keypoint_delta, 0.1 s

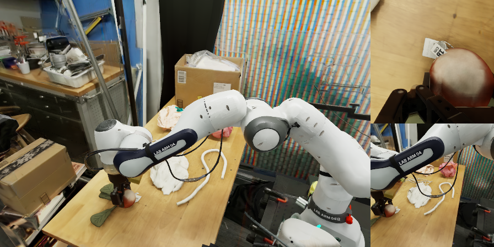R -237 748 634, 1 100 -1, -14 0 -99, 69. Camera 784, 0 54 84, 100 0 0

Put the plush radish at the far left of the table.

R494503497501499516496500489
